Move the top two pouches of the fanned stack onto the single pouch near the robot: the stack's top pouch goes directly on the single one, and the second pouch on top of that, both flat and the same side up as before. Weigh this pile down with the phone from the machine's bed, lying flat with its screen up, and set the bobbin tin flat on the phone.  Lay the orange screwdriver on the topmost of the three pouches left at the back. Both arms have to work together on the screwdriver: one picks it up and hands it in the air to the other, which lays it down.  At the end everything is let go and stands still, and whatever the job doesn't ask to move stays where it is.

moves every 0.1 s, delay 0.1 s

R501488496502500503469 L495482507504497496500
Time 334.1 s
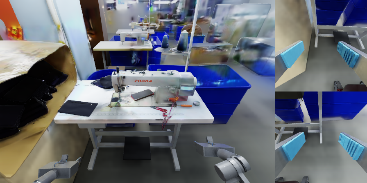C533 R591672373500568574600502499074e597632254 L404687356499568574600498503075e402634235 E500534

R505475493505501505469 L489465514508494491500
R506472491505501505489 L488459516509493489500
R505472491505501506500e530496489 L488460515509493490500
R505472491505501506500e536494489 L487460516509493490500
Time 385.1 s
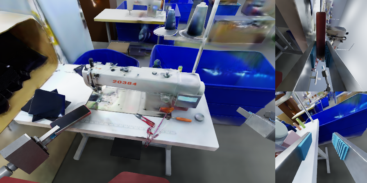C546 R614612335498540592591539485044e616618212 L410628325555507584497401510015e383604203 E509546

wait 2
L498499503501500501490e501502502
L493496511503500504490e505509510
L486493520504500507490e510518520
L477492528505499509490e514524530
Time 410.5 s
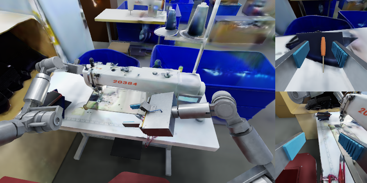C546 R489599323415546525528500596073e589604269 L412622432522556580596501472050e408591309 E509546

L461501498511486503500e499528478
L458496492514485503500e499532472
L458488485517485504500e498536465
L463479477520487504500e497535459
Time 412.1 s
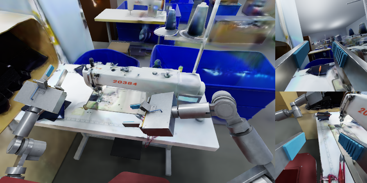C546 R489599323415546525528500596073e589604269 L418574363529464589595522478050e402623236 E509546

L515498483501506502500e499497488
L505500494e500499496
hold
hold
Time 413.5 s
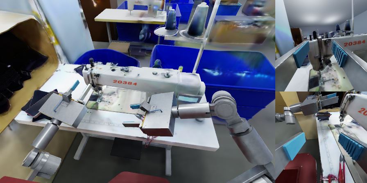C546 R489599323415546525528500596073e589604269 L443591357539480590592511463050e402622226 E509546

L555545478484509499500e499499493
L551538474486509502500e498499494
L539529477488507501500e501499494
L525516484493505499500e501499497
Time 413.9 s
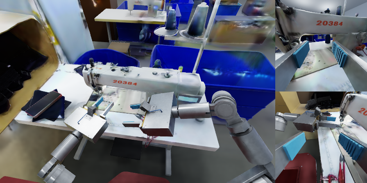C546 R489599323415546525528500596073e589604269 L466609347550500587587501450050e402621223 E509546

L509505494e500500499
L502501499
hold
hold
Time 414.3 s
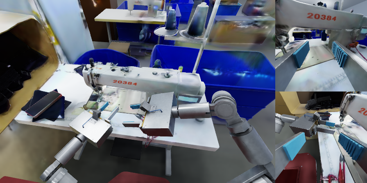C546 R489599323415546525528500596073e590604268 L470612345552503585585498448050e402621223 E509546

hold
R512503502499503500500e505505495
R543514508496511500500e516517479
R580529513494520498500e527528459
R608542510492527495500e533531444
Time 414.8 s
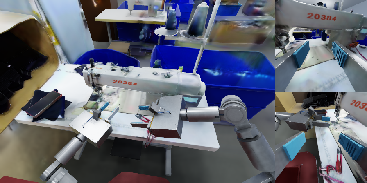C546 R502604325418547533539503592073e594608262 L470612345552503585585498448050e402621223 E509546

R620547501491530493500e534526438
R608543492491527492500e529517443
R570526490495517493500e518508464
R527510494498506497500e506503485
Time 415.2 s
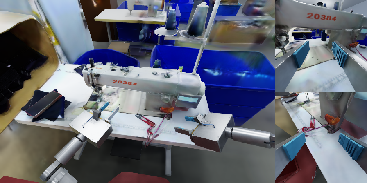C546 R548621325442560555572507569073e606618240 L470612345552503585585498448050e402621223 E509546

R505502499
hold
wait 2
R518504512500504499500e503499500
R560512537501511495500e509497504
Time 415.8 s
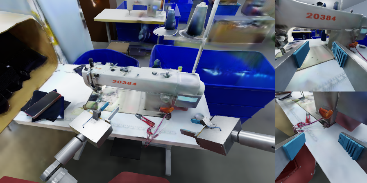C546 R552623325445561556575507566073e608618237 L470612345552503585585498448050e402621223 E509546

R589516550502516493500e513494506
R573512536501513495500e511495505
R531505513500505498500e505498502
R506500502
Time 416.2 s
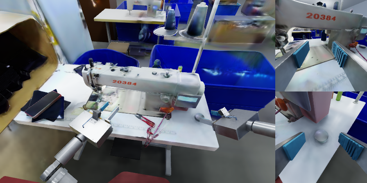C546 R581628340461564566586500551073e612617239 L470612345552503585585498448050e402621223 E509546

hold
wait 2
R495510508e495502501
R486529521e485504504
R483532521e483504504
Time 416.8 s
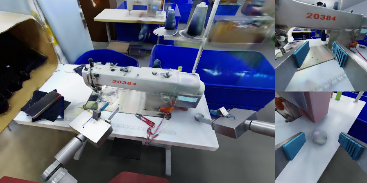C546 R580632343461564566586500551073e611617240 L470612345552503585585498448050e402621223 E509546

R491515509e491502502
R498503502
hold
hold
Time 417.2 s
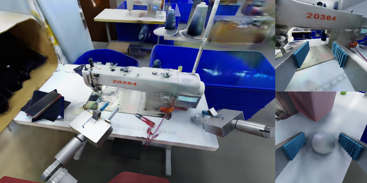C546 R576638347460564566585500552073e606618241 L470612345552503585585498448050e402621223 E509546

hold
R501500500500500500461
R500500500500500500461
R500500500500500500484
R500500500500500500490
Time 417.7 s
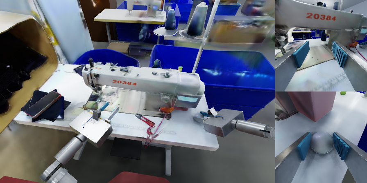C546 R576638347460564566585500552045e607618241 L470612345552503585585498448050e402621223 E509546

R500500500500500500490
R500500500500500500490
R499477493
R498454486
R497451476
R495457466
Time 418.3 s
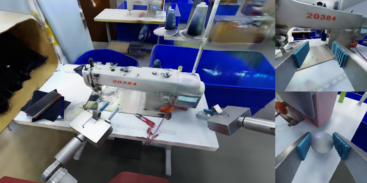C546 R575626343460564566585499552045e609616243 L470612345552503585585498448050e402621223 E509546

R497477479
R500496496
hold
hold
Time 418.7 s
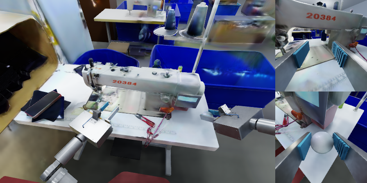C546 R574618335460564566585499553045e610615245 L470612345552503585585498448050e402621223 E509546

R478498498500494501490e494499507
R424489491499479503490e477496526
R373478475499464504490e459489545
R358469456500457502490e450481550
R380470446501460498490e452477543
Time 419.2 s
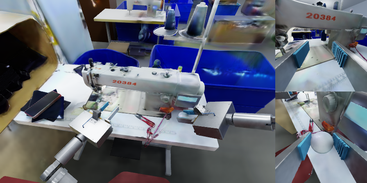C546 R537612328437563545560503580045e600612256 L470612345552503585585498448050e402621222 E509546

R428480459502474497490e468482527
R473491483501490499490e487493510
R495498497
hold
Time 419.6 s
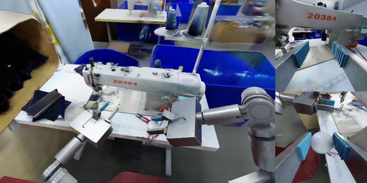C546 R510604314427564524532501595045e588606267 L470612345552503585585498448050e402621223 E509546

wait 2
B501505505
B503509511
B504513516
B505516518
B505516519
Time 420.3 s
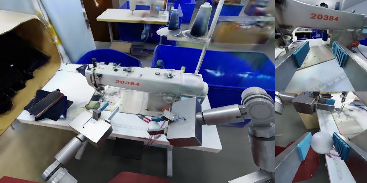C546 R515611314427564522529501596045e593613269 L473618344550503587587498450050e408628220 E509546

B506516520
B506516520
B506516520
B505516520
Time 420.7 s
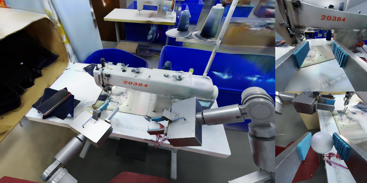C546 R513611311427564523530501595045e591612264 L471618341551503586586498449050e406627217 E509546

B505516519
B505516519
B506516520
B506516520
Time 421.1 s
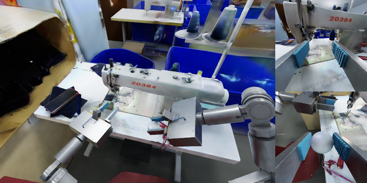C547 R510613312427564523531501595045e588615265 L469620343551503586586498449050e402630220 E509546

B506516520
B506516520
B506516520
B505516520
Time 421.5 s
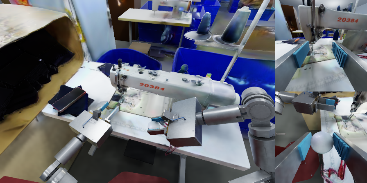C546 R512611312427564523531501595045e590612266 L471618343551503586586498449050e404627219 E509546

B505516520
B505516519
B506516519
B506516520
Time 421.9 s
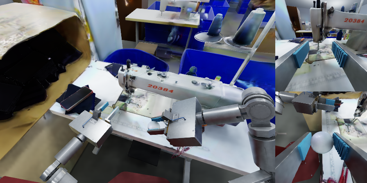C546 R511612313427564523531501595045e589613267 L471619344551503586586498449050e404628221 E509546

B506516520
B506516520
B506516520
B505516520
